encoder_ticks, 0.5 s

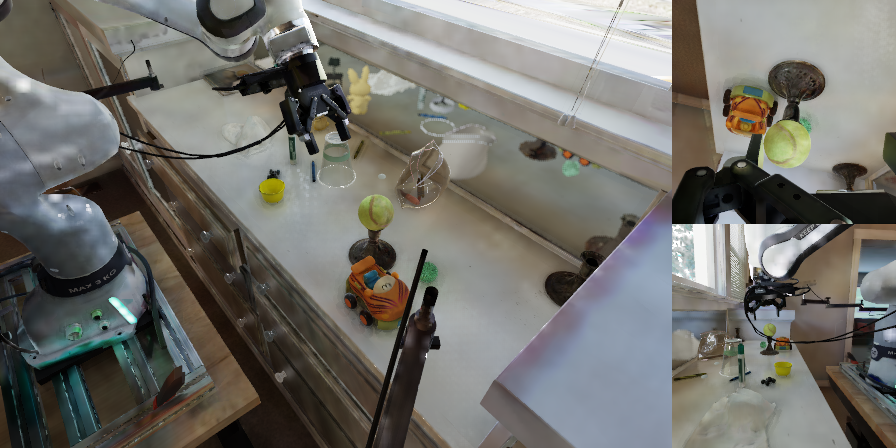R joints -79 -57 79 -143 24 129 56, 444 -103 181, -1 -59 -81, 97 20 -16, 88. Camera 57 -613 587, 45 57 -69, 79 -62 0
1151,1403,2950,419,2324,3517,2682,88

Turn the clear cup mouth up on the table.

1002,1298,3081,679,2354,3314,2986,88
